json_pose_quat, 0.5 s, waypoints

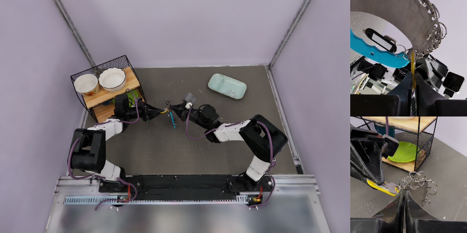R 323 53 183, 53 85 7, 85 -53 5, 2. L 309 108 170, 36 -89 -26, 53 -4 85, 4. Camera -165 16 960, 49 3 -87, 0 -100 -3
{"right": {"position": [0.323, 0.053, 0.183], "rotation": [0.340, -0.588, -0.344, -0.648], "gripper": 0.002}, "left": {"position": [0.309, 0.108, 0.170], "rotation": [0.605, 0.719, 0.340, -0.034], "gripper": 0.004}}

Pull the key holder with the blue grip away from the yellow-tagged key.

{"right": {"position": [0.323, 0.053, 0.185], "rotation": [0.341, -0.583, -0.342, -0.653], "gripper": 0.000}, "left": {"position": [0.300, 0.101, 0.164], "rotation": [0.601, 0.719, 0.345, -0.045], "gripper": 0.000}}
